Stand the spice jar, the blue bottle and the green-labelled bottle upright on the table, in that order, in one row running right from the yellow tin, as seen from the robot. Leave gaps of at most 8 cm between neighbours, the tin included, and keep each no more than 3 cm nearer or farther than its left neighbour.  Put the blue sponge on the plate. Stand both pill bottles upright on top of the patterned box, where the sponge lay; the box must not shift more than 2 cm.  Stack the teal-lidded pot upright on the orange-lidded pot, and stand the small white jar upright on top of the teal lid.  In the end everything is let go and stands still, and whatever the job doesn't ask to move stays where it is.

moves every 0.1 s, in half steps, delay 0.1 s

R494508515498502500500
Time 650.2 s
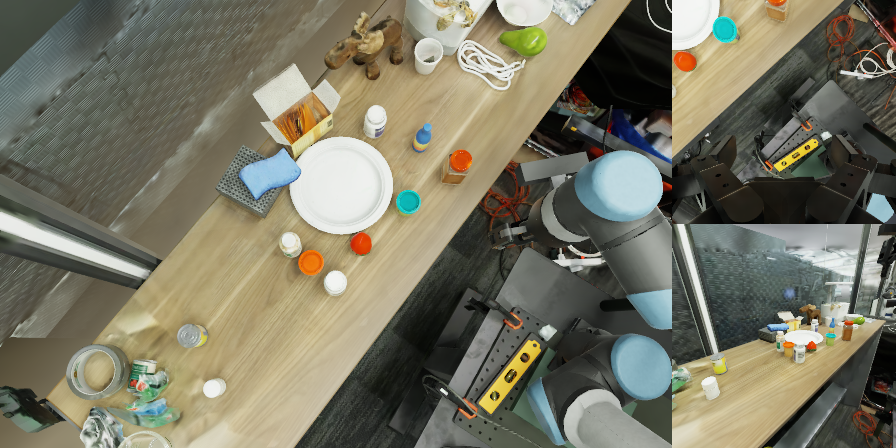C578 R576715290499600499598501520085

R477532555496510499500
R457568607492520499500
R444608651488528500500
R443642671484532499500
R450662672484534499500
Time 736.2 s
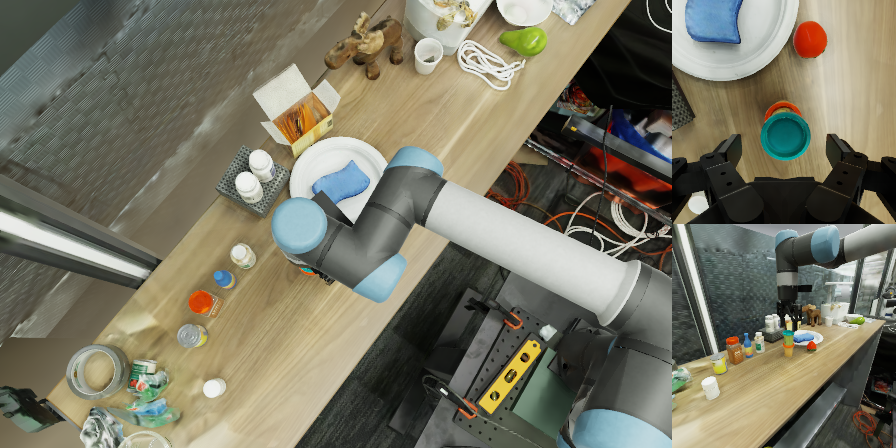C578 R488757289500600500567500426076

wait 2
R484500487500498500500
R440506454500490500500
R383516405500480500500
R339532353500470500500
R324548308500466500500
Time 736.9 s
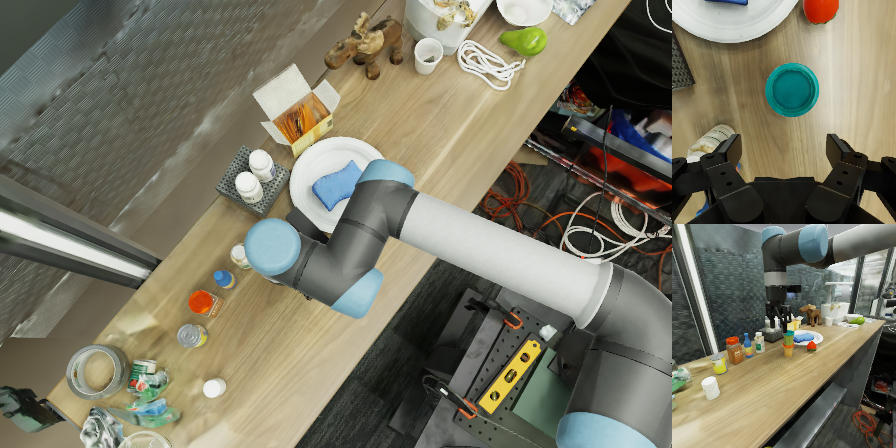C578 R475757278500600500573500432076

R334560279500466500500
R362566274500468498500
R398562300498472498500
R441546363498482498500
R476526435498492500500
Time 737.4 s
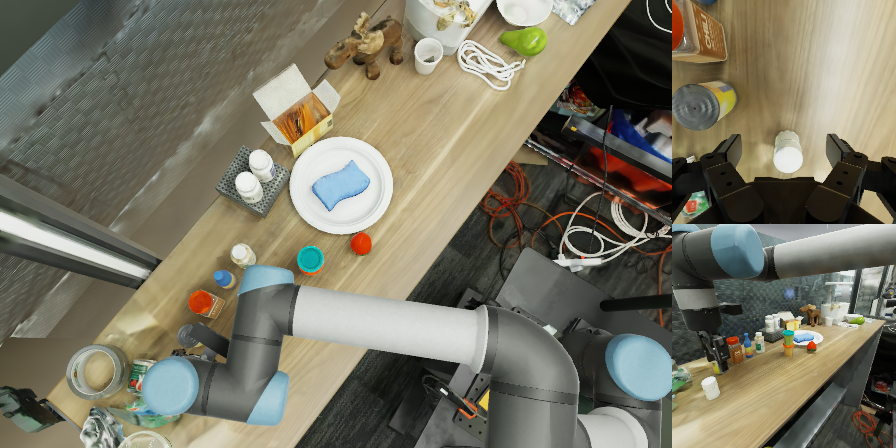C578 R443768232500600500587500452076

R495514483
R500510500
R500508500
R500508500
R500506500
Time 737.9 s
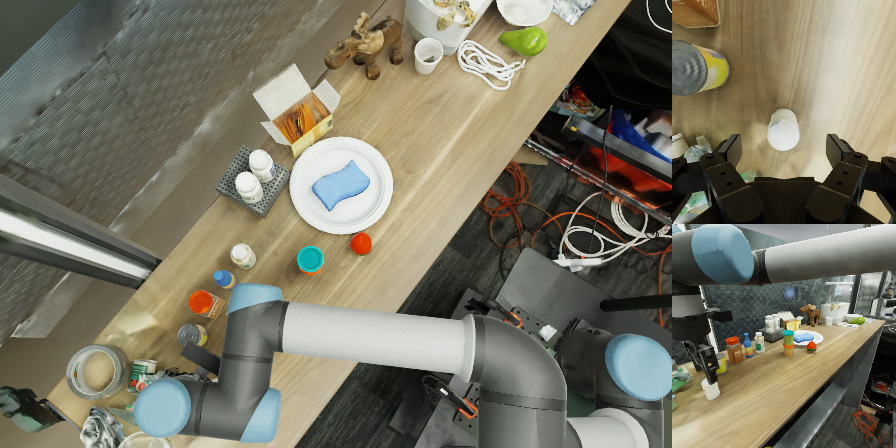C578 R441770227500600500588500453076

R500506500
R500504500
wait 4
R500520500
R500552500
R500566502
R500544500
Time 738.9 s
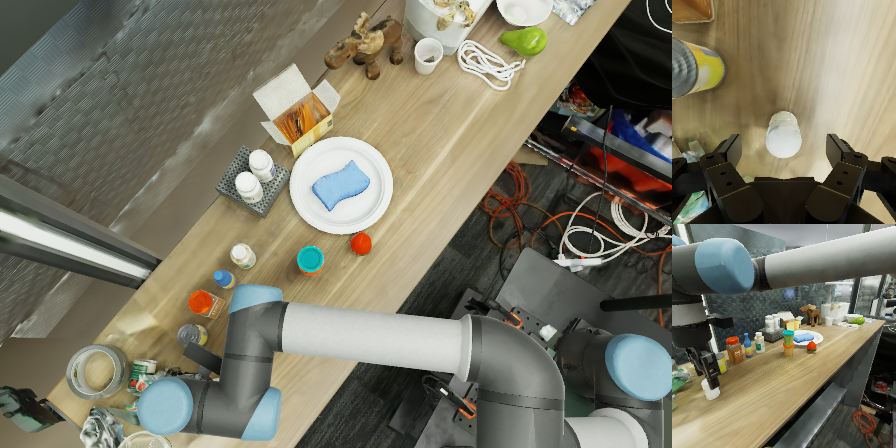C578 R441776227500600500588500453076

R500514500
hold
hold
hold
R500500500500500500460
R500500500500500500460
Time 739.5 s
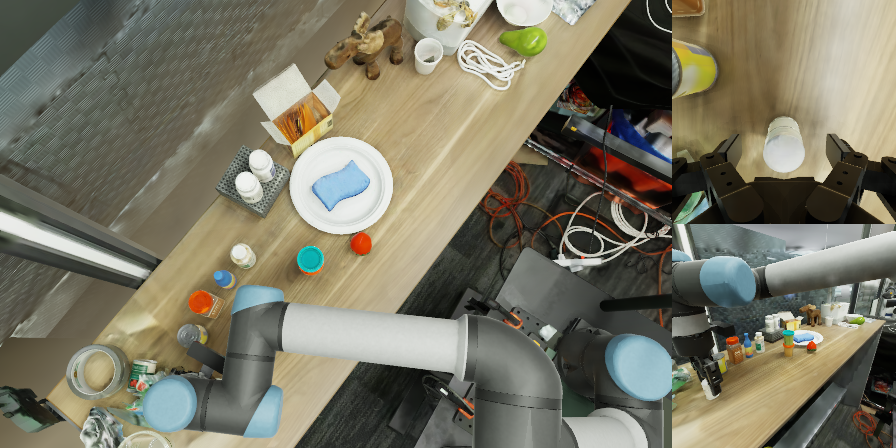C578 R441779227500600500588500453075

R500500500500500500460
R500500500500500500460
R500500500500500500460
R500500500500500500467
R500500500500500500468
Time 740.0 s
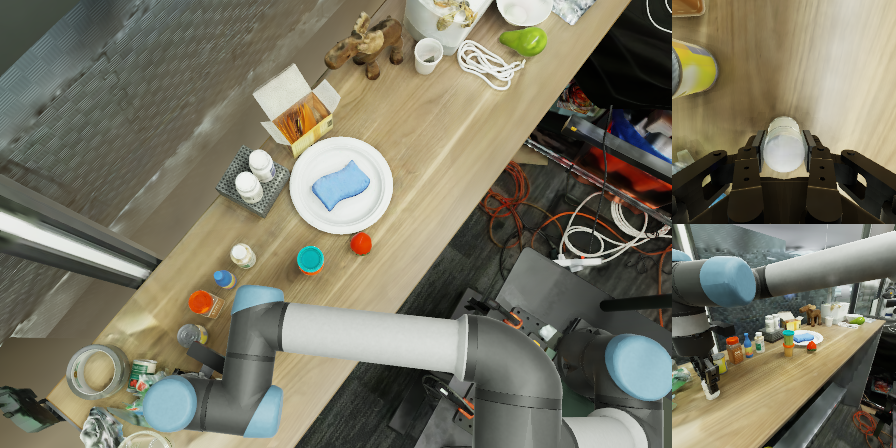C578 R441779227500600500588500453032

R500500500500500500468
R500500500500500500468
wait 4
R500488500
R500476500
R500466500
R500462500
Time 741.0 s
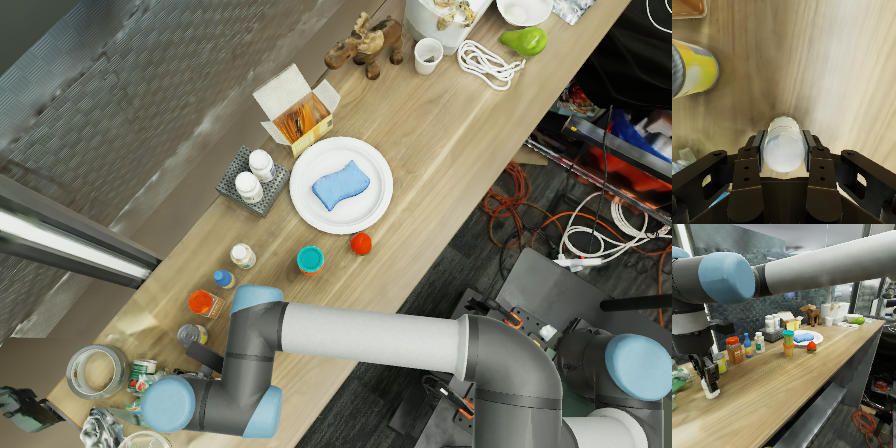C578 R441778227500600499588499453032

R498470500
R498480500
R498488500
R500490500
R500490500
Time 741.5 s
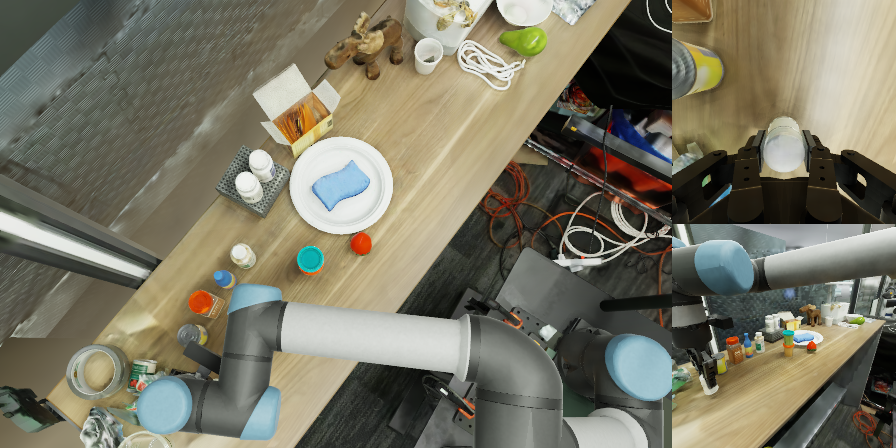C578 R441775227500600499588499453032

R500490500
R498494500
R498496500
hold
hold
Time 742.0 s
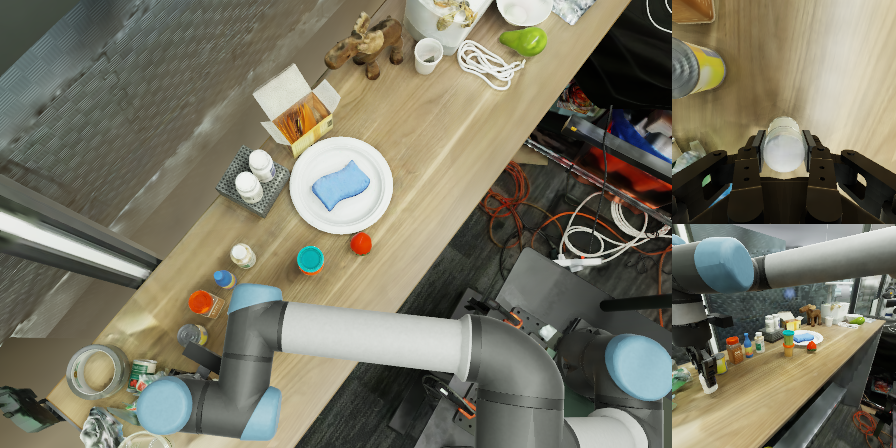C578 R441774227500600499588500453032

hold
R513482534500504500490
R554444620500516500490
R615400721500530500490
R596422673500524498490
R632416687500528498490
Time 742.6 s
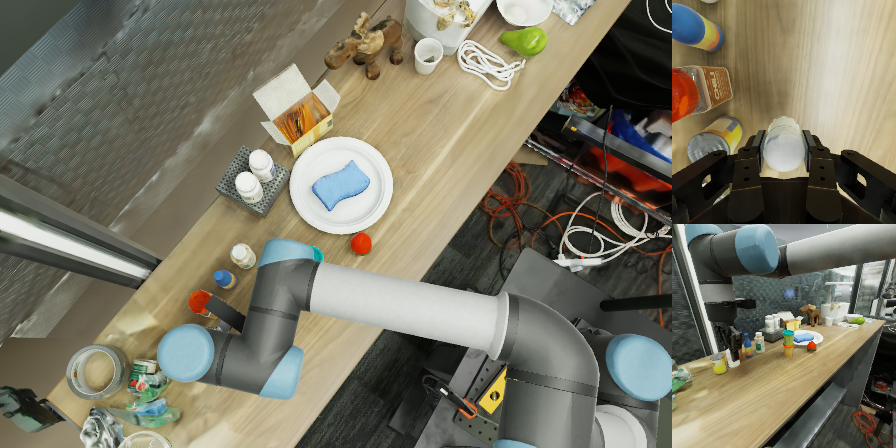C578 R453763251500600500583500444032

R667416688500532498490
R650430665500530500490
R630448616502524500490
R592472571500516500490
R580476559500512500490
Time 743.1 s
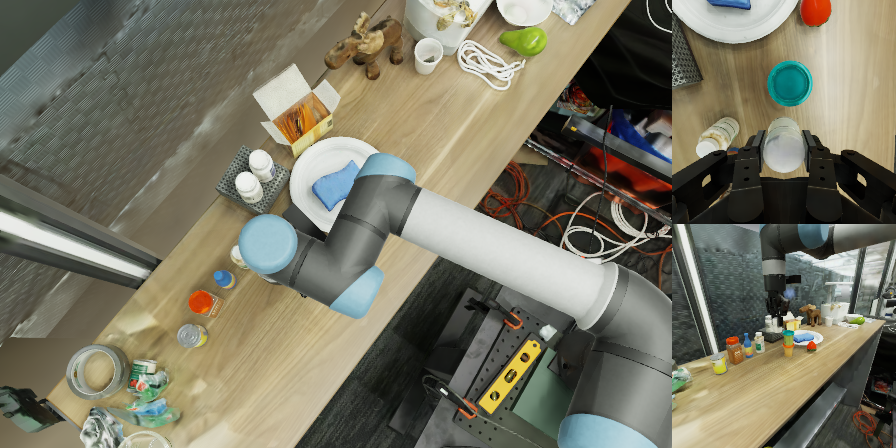C578 R482748284500600500570500428032

R522496516
hold
R502504500
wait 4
R500512500
R500524502
R500534502
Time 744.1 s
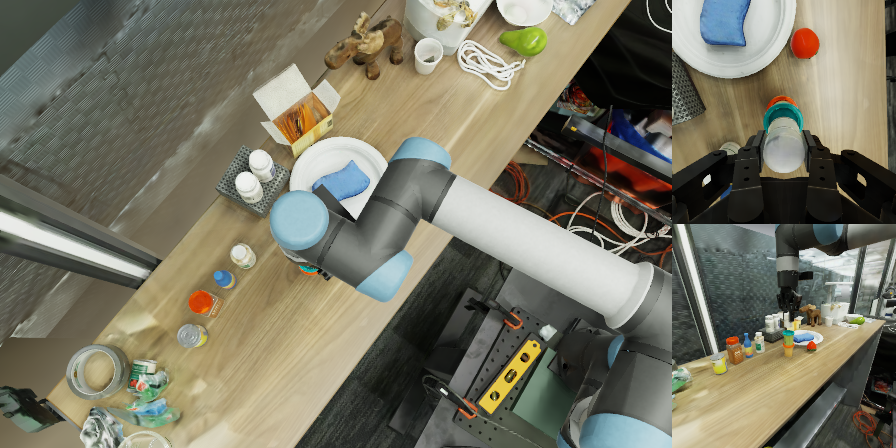C578 R488747288500600500567500426032

R500526500
R500518500
R500512500
R500508500500500498540
R500506500500500498540
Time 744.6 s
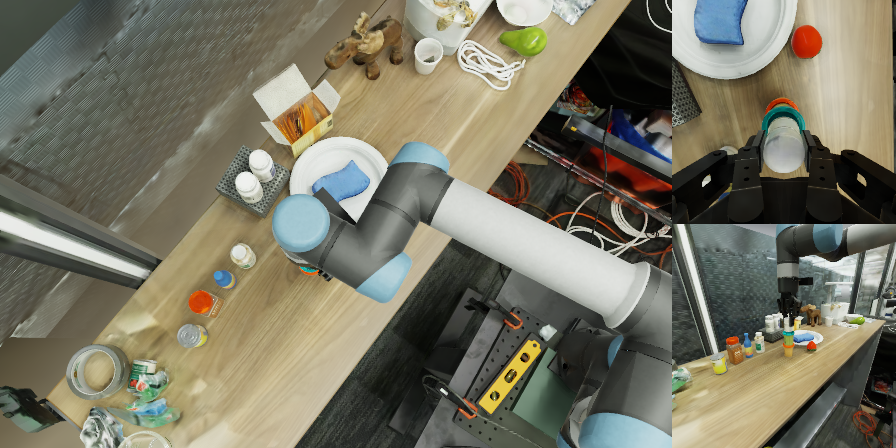C578 R488751288500600500567500426032

R498504500500500500540
R498504500500500500540
R498504500500500500532
R500500500500500500520
R498500500500500500507
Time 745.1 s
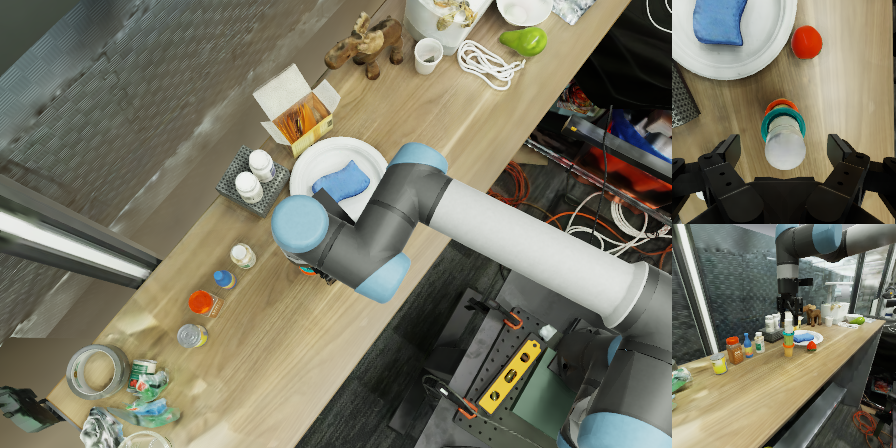C578 R488751288500600500567500426081

hold
hold
hold
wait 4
R500488500
R500476500
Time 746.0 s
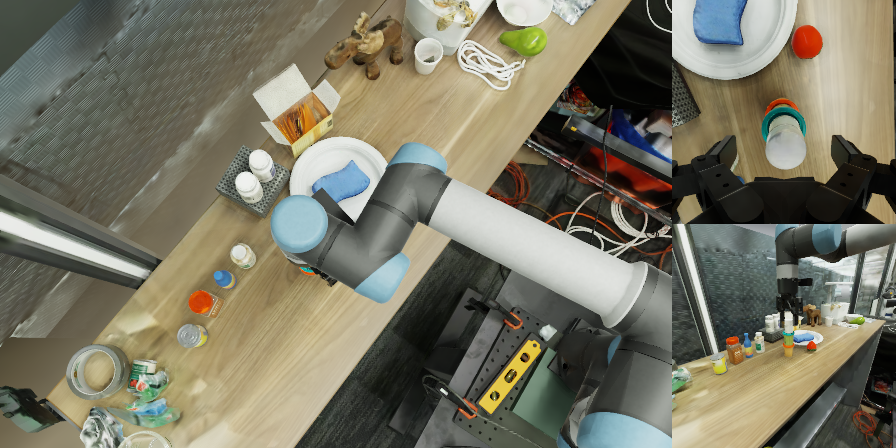C578 R488751288500600500567500426085

R500466500
R500464500
R500462500
R500462500
R500462500
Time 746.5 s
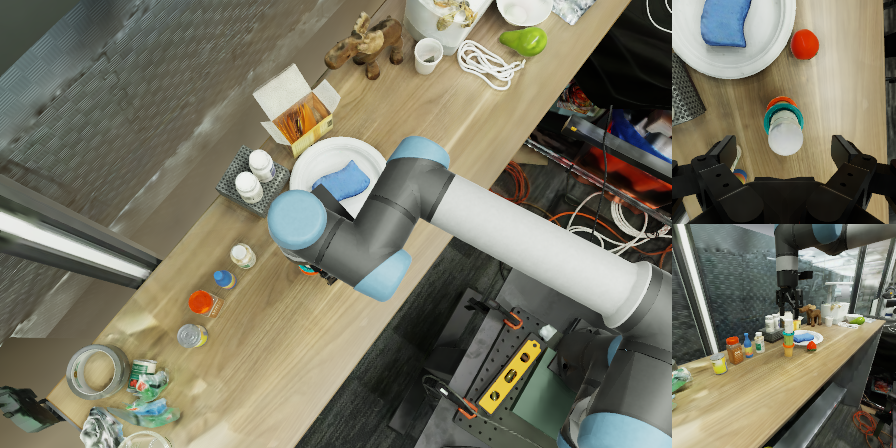C578 R488745288500600500567500426085

R500462500
R500462500
R500462500
R502462500
R502462500
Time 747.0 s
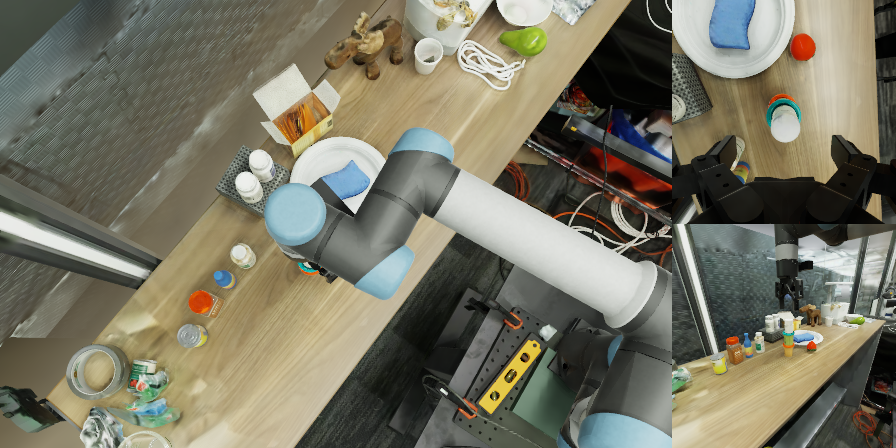C578 R488738288500600500567500426085

R500474500
R500486500
hold
hold
hold
